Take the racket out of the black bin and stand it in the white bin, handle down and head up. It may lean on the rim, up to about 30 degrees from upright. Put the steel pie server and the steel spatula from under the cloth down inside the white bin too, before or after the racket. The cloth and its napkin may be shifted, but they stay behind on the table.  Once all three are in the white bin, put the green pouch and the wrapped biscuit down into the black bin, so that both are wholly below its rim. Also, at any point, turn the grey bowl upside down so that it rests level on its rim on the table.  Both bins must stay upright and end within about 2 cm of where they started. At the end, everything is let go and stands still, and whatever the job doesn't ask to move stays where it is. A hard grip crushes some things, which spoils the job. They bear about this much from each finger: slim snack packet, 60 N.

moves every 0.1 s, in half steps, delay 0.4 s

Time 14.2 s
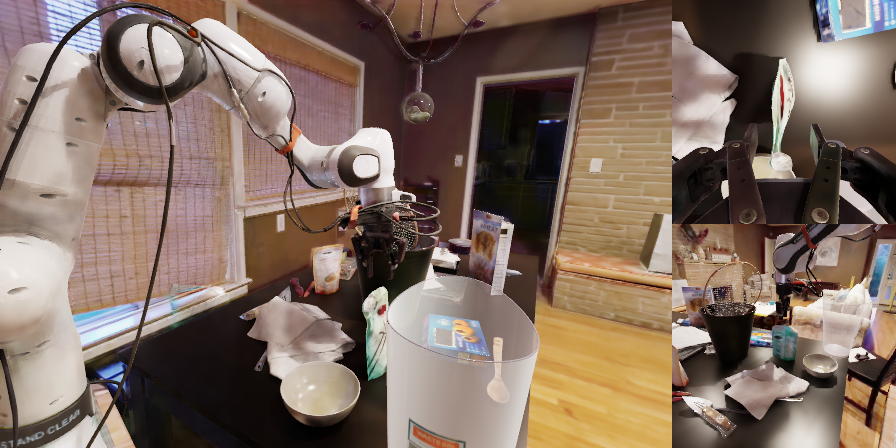C512 R530573441507600498587492451050e431469376

R499498504
hold
hold
hold
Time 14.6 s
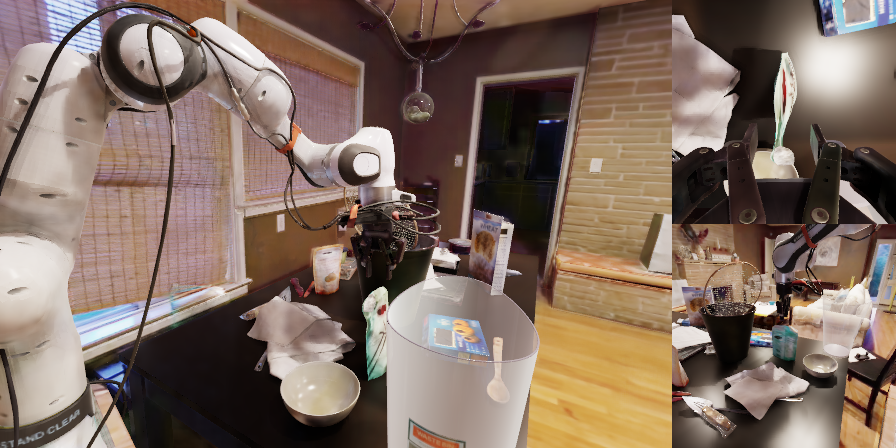C512 R529572440506600496587493451050e431469376

hold
hold
hold
hold
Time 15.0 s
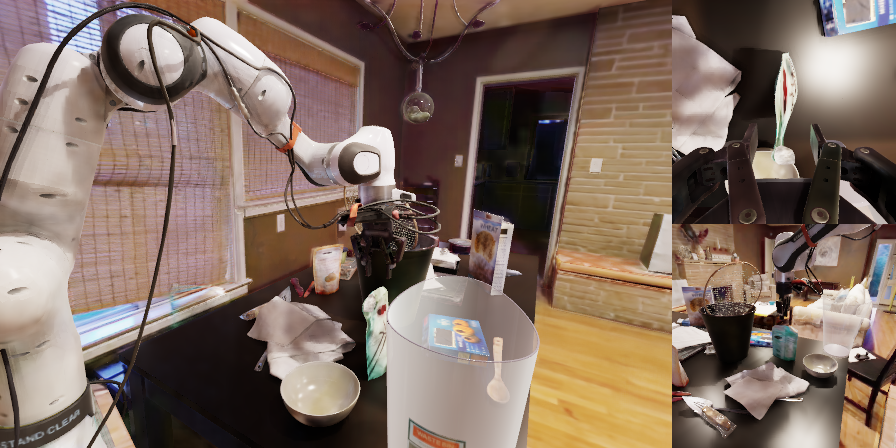C512 R529572441505600496587494451050e431469376

R475502495506496497500
R448500491511492494500
R421504482519488491500
R400502473523486491500
R394500466523488489500
R392504460523488489500
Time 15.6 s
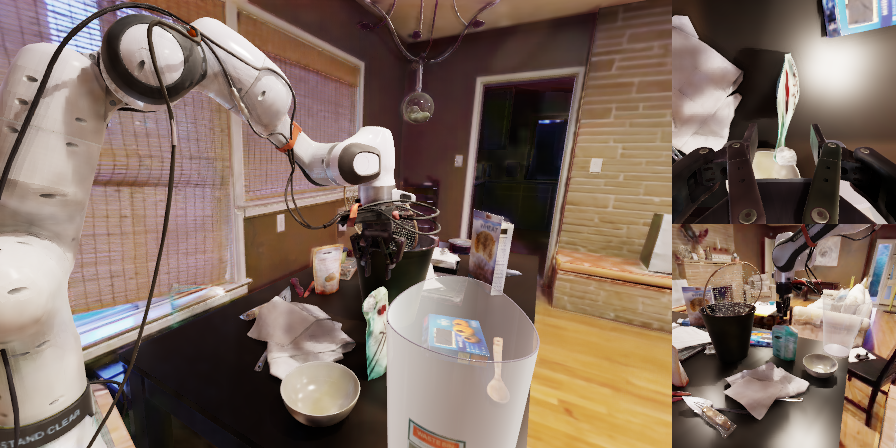C512 R528572441505600498587495452050e430469376

R391510458522486487500
R389516456524486487500
R414514461518490487500
R418518461516490488500
